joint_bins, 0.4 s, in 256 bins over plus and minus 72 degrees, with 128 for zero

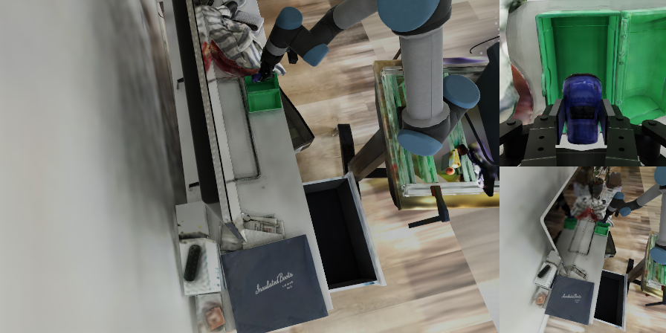R joints -221 -55 115 -160 -79 133, 554 -247 597, 26 3 -97, -11 99 0, 29. Camera 621 479 1615, -1 -32 -95, -100 1 1

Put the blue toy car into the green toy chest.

128 135 128 121 128 127 0
